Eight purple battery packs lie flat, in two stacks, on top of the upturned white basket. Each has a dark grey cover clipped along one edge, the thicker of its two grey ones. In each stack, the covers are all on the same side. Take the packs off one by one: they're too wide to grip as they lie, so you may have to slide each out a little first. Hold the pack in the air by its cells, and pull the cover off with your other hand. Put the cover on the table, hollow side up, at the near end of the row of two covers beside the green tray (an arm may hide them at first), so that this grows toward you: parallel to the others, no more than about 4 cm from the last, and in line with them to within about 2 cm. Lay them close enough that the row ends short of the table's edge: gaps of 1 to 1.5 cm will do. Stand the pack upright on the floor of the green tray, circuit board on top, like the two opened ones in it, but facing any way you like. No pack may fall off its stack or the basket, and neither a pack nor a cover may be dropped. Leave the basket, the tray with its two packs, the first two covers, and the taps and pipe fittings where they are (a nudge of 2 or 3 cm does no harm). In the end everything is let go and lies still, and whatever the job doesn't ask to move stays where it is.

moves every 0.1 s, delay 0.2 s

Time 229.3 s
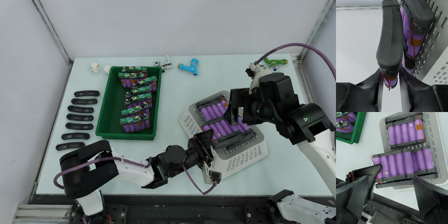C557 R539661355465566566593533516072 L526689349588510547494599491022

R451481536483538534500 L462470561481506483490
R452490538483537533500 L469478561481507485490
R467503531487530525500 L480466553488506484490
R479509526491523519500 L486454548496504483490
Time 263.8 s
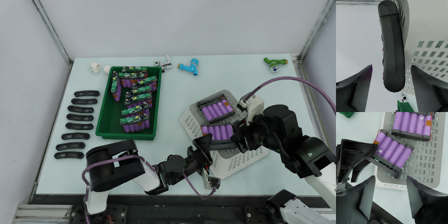C557 R545677342455559567583500556050 L528706349585509553495599491062

R505503505499504499500 L499502499
R504501505500504499500 L499502499
R504501505500503499500 L499502499
R502501504 L499502499
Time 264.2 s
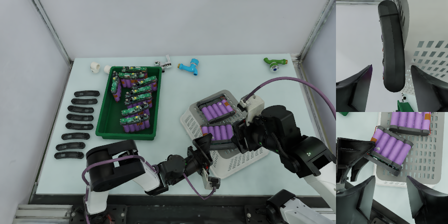C557 R546678342458561567585501553050 L528706349585509553495599491062

R501500503 L499502499
R501499502 L499502499
R500498501 L499502499
R500498501 L499502499
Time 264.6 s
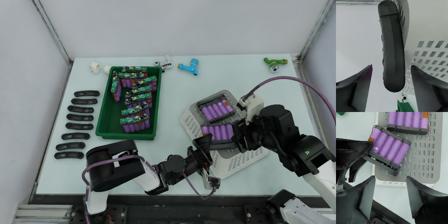C557 R546679342460563567586500551050 L528706349585509553495599491062

R500498501 L499502499
R499498500 L499502499
R499498500 L499502499
R499498500 L499502499
L500502499
L499502499
hold
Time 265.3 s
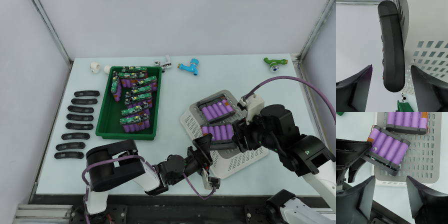C557 R546679343460563567586500551050 L528706349585509552495599491062

hold
hold
hold
hold
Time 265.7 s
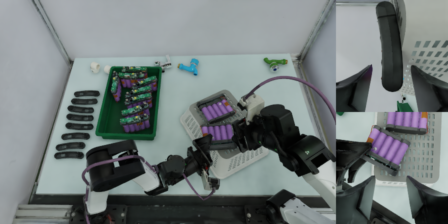C557 R546679343460563567586500551050 L528707348585510552494599490062

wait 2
L500496499501507497500
L501493497502515496500
L499492497502520495500
L498489500503522493500
L498487499504523493500
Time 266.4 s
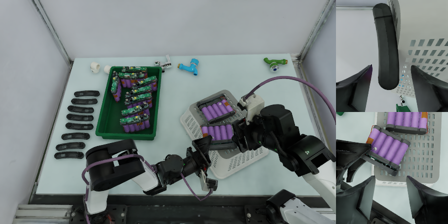C557 R546679343460563567586500551050 L527708348588511547493599489062

L498487496504524493500
L498491496504524494500
L497495495504523496500
L498499497503520497489
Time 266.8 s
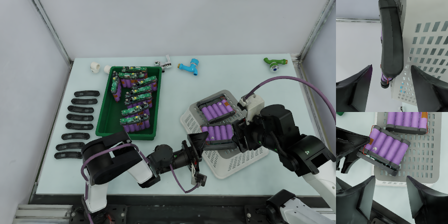C557 R546679343460563567586500551050 L524707351595507532497599490062

L500504499502518498489
L505507501502512500492
L510505504502506500500
L512499504503503499500
